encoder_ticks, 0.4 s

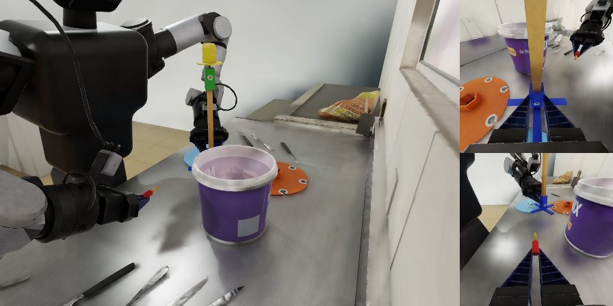R joints -65 -88 96 -114 1 -41 -41, 248 -100 72, -5 93 -35, 100 5 0, 13. L joints 81 128 22 -135 81 -47 115, 274 158 76, 55 -76 -35, -81 -59 1, 26. Camera 666 -477 424, -42 81 -41, 89 46 0
1305,1048,3145,751,2059,1582,1586,13,2974,3508,2300,512,2973,1510,3357,26

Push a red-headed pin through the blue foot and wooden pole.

1283,1106,3142,782,2072,1568,1605,0,2955,3544,2304,519,2936,1527,3335,0
